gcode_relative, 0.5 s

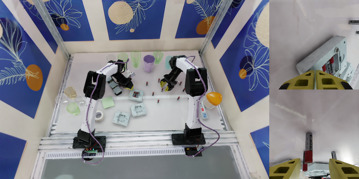R 353 -197 52, -29 41 -86, -84 -54 3, 34. L 367 39 39, -29 -61 -74, -42 -62 67, 0. Camera -203 24 971, 52 -1 -86, -3 -100 -1

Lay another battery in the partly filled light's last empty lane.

T1 G91 G1 X-0.4 Y0.0 Z0.1 A0.0 B0.0 C0.0 S34.5
